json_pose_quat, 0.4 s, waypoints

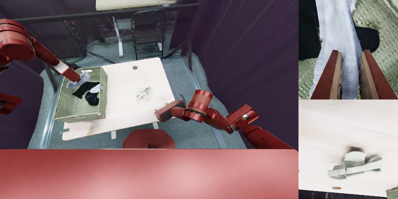R 301 -79 121, 44 27 -86, -53 85 0, 69. L 433 404 238, 14 1 -99, -59 -80 -9, 9. Base. Head 0 64. Camera 80 -1 701, 43 0 -90, 0 -100 0
{"right": {"position": [0.301, -0.079, 0.121], "rotation": [0.258, -0.264, 0.927, 0.072], "gripper": 0.069}, "left": {"position": [0.433, 0.404, 0.238], "rotation": [0.028, -0.947, 0.312, -0.067], "gripper": 0.009}, "base": [0.000, 0.000, 0.000], "head": [0.000, 1.120]}

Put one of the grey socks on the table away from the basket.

{"right": {"position": [0.301, -0.080, 0.121]}, "left": {"position": [0.463, 0.312, 0.228], "rotation": [0.026, -0.976, 0.208, -0.052], "gripper": 0.000}, "base": [0.000, 0.000, -0.001], "head": [0.000, 1.119]}
